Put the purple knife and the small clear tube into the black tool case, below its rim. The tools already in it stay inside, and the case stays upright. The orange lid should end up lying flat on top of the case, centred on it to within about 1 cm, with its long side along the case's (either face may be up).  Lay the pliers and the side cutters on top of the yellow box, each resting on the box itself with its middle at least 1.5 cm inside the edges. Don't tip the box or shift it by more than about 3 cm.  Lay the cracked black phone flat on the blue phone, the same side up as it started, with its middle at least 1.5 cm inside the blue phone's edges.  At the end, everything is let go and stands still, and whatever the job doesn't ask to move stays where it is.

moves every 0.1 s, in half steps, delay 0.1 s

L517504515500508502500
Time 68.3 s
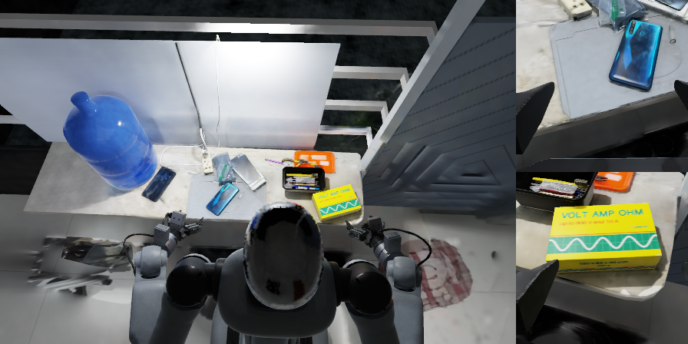C563 R595783345482560578598503520099e586734198 L430788352526561575595497469098e420738208

L536506532500518504500
L544506540500522506491
L542508538500522506491e419504558
L544510538500522506489e416496564
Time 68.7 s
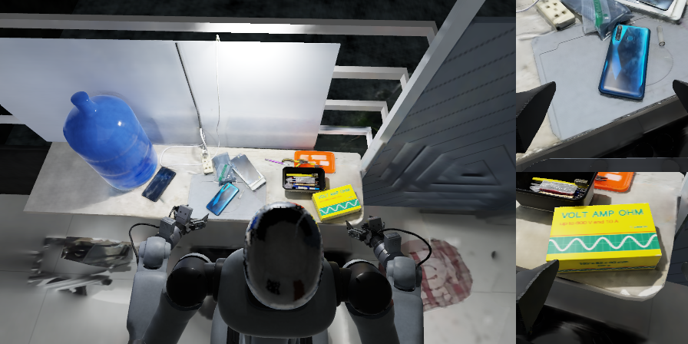C563 R595783345482560578598503520099e586734198 L438789359534563570590501456092e410740216

L544510538500522506494
L544510538500522504493
L542510540500520504495
L540510540500520506492e431492584
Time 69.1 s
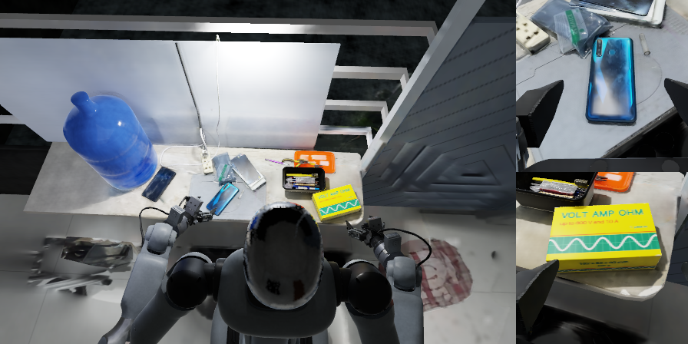C563 R595783345482560578598503520099e586734198 L447791367542564564582504443083e396741231

L540508540500522506494e429482590
L540510538500522506492
L542510538500520506495
L542510538498522506492e457486596
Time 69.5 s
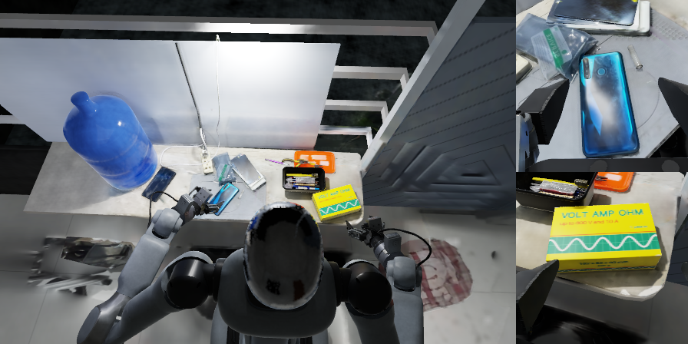C563 R595783345482560578598503520099e586734198 L456792375549566557572507431074e385739248

L540508540500522506495e458480600
L536508544500520506492
L540510540500520506495
L538510542500520506492
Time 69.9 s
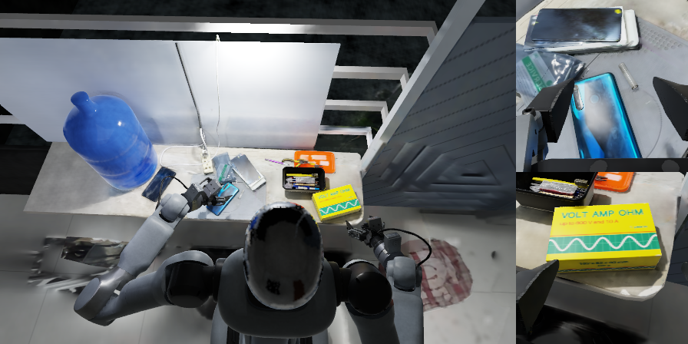C563 R595783345482560578598503520099e586734198 L465794383555568549559509420066e380739267

L540510542500520506494e501510584
L538508544500520506492e505510584
L538508542500522506495
L540508544500520504493
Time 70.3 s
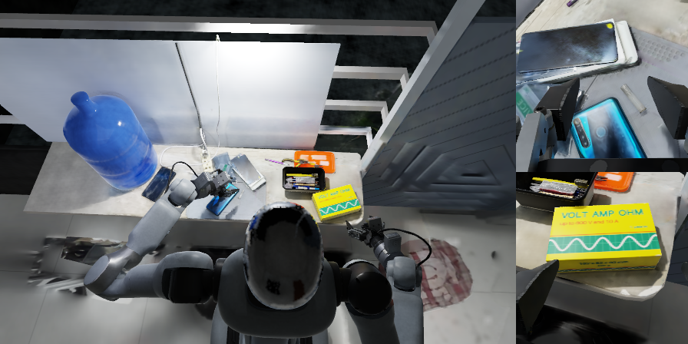C563 R595783345482560578598503520099e586734198 L474796390559571539546511412058e382742283

L540508544500520506495
L538508544500520506492
L540506544502520504494
L538510542500520506492
